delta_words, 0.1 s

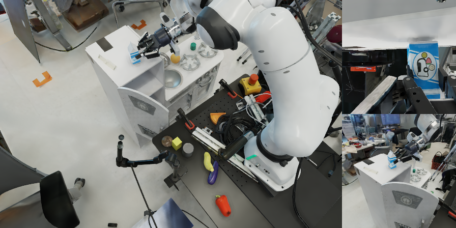R -153 777 706, -86 35 -38, 41 1 -91, 37. Camera 1281, 0 89 46, 100 0 0

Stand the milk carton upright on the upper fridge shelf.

R right 14 up 26 near 27 tipright 3 close 36
